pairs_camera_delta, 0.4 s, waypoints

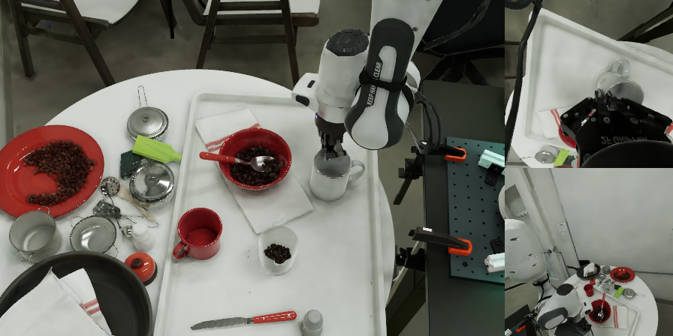R 164 -32 1263, 0 54 84, 26 81 -52, 8. Camera 1132, 0 -54 -84

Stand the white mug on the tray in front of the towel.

position x=+0 y=-1 z=+2 rotation rx=+0.2 ry=+0.1 rz=+0.0 grip=-8
